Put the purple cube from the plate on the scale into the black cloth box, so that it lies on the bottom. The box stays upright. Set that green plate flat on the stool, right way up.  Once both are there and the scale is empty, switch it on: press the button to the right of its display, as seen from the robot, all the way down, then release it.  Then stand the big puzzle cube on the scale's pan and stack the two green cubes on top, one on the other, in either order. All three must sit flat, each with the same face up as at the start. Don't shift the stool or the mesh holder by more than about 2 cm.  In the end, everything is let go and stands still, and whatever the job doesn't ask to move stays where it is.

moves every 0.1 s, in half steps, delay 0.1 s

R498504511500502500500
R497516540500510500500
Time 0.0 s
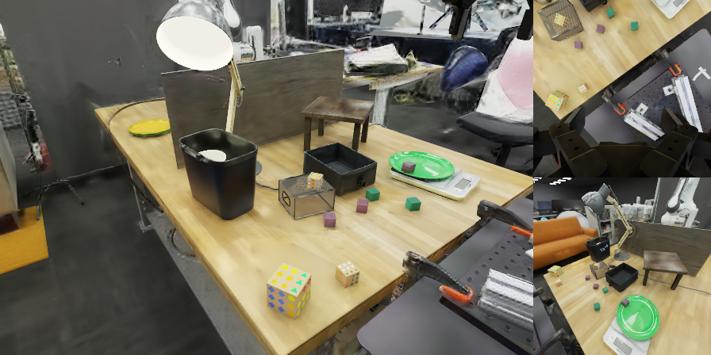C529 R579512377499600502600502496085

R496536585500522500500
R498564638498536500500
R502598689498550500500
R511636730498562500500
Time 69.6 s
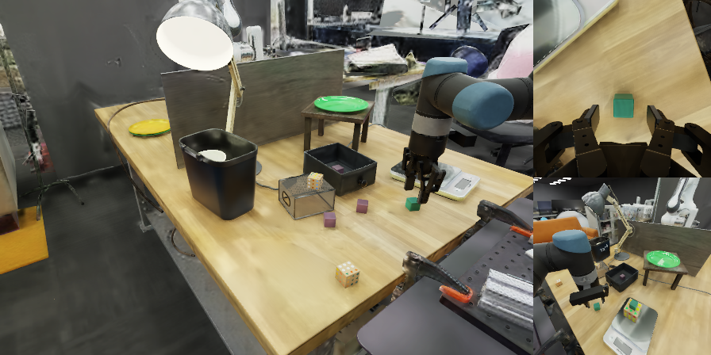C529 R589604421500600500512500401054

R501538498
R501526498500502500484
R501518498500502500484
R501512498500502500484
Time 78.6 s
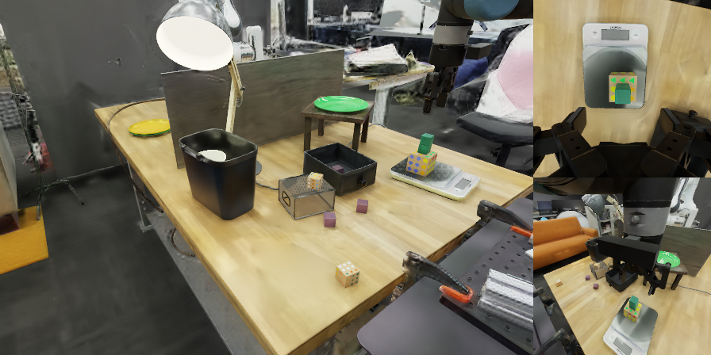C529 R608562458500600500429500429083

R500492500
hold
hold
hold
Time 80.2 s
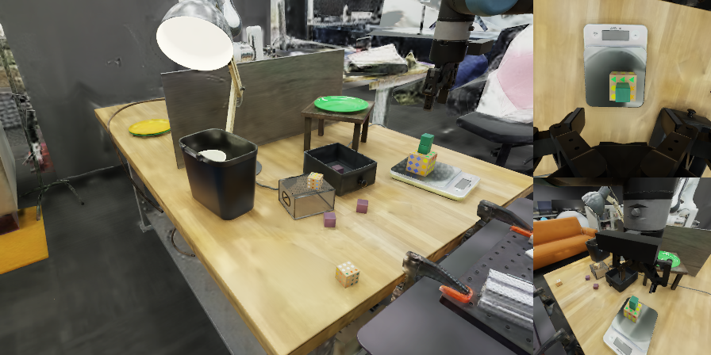C529 R608561458500600500429500429085

done
